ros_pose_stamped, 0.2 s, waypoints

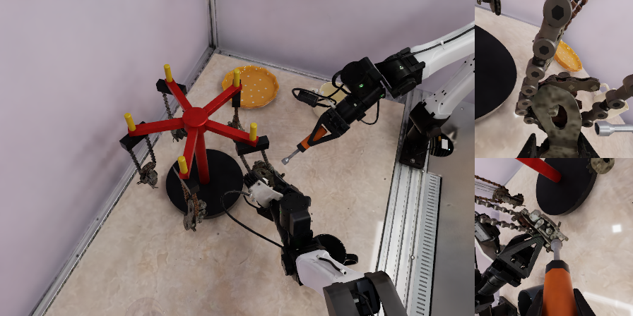R 280 -135 185, 49 60 -63, 0 -72 -69, 24. L 345 -24 119, 58 -77 -27, -49 -60 63, 35. Camera 242 413 885, 23 -50 -83, -91 -41 0
right_pose: {position: {x: 0.2802, y: -0.1349, z: 0.1855}, orientation: {x: -0.898, y: 0.096, z: -0.232, w: 0.361}}
right_gripper: {position: 0.0237}
left_pose: {position: {x: 0.3450, y: -0.0237, z: 0.1190}, orientation: {x: 0.791, y: -0.081, z: 0.414, w: 0.442}}
left_gripper: {position: 0.0348}

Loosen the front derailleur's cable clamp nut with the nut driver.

right_pose: {position: {x: 0.2818, y: -0.1342, z: 0.1897}, orientation: {x: -0.896, y: 0.095, z: -0.235, w: 0.365}}
right_gripper: {position: 0.0000}
left_gripper: {position: 0.0000}
